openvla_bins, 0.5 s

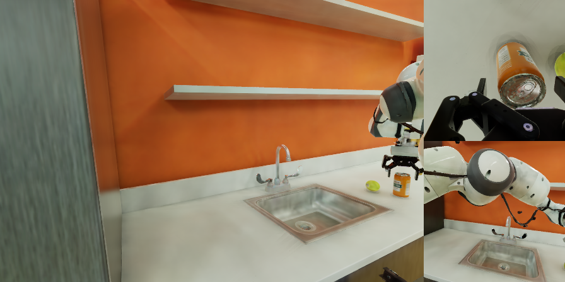R 868 171 937, 14 95 29, -83 -5 56, 88. Camera 522, -4 -99 -13

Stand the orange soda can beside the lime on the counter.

122 89 116 128 128 128 255
